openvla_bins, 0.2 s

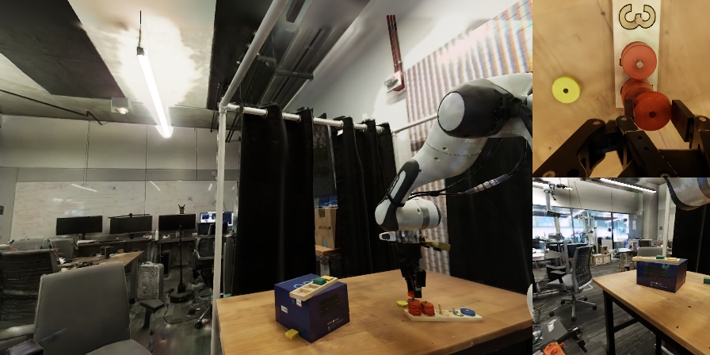R 512 394 743, 6 99 -14, -16 -13 -98, 36. Camera 389, -5 -99 15

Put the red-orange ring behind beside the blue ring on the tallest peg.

128 128 128 128 128 128 2
